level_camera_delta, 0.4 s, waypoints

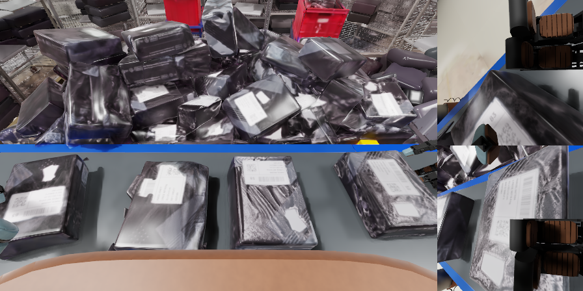R 656 577 417, -84 50 21, -45 -86 22, 143, tips -79 -43 124, -124 -202 93, -99 -215 89, -14 -82 62, 5 -92 53. L -691 585 278, 58 57 -59, -73 68 -5, 145, tips -81 47 121, -117 209 89, -92 222 83, -12 83 62, 8 92 53. Base. Head 0 49. Camera 723, 0 75 66, 100 0 0

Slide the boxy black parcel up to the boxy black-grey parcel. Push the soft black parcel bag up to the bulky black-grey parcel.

R476501498498499499502t500500500i500500500m500500500r500500499l500500500 L514499503501502500501t500499500m500500500l500500500 B500500500
